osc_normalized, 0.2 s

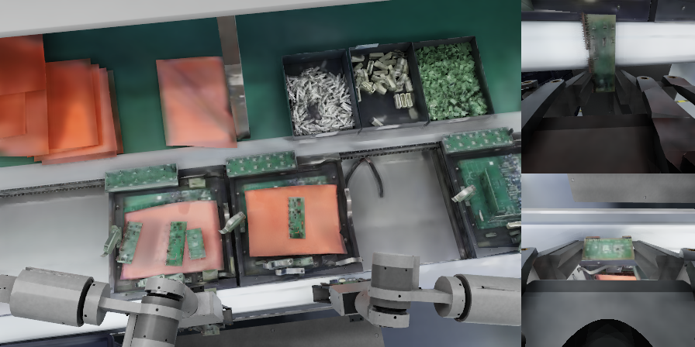R 226 -147 129, 33 1 -94, 0 100 1, 66. L 181 139 132, -2 -10 -99, 0 -99 10, 32. Camera 18 53 1238, 40 -5 -91, -12 -99 0

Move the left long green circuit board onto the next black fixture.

[0.000, 0.000, 0.000, 0.000, 0.000, 0.000, -1.00, 0.000, 0.000, 0.000, 0.000, 0.000, 0.000, -0.30]
